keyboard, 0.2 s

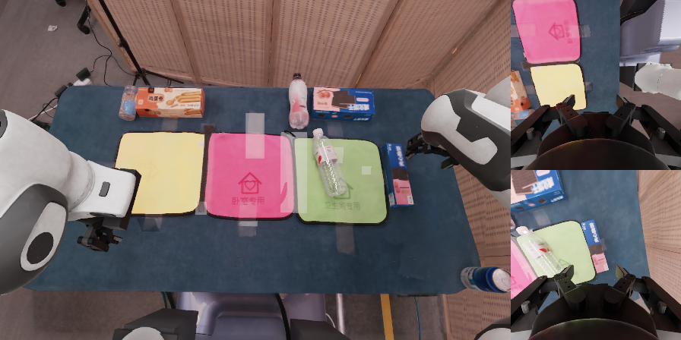R 449 655 269, -2 100 -1, 95 1 -31, 85. L -269 546 101, -1 100 -5, -9 -5 -99, 85. Camera 842, 0 94 34, 100 0 0

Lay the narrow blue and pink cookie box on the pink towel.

R> f31 w3 q8
